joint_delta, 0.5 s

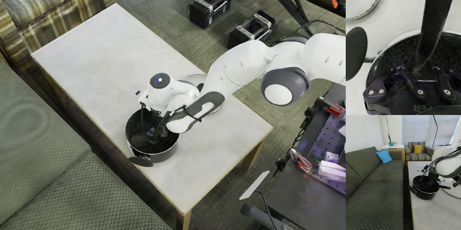R joints 8 91 8 -55 -15 147 -27, 669 165 68, 1 0 -100, -71 70 -1, 47. Camera 233 704 1330, 30 -42 -86, -82 -57 0

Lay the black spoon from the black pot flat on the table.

R498502503506504488496453
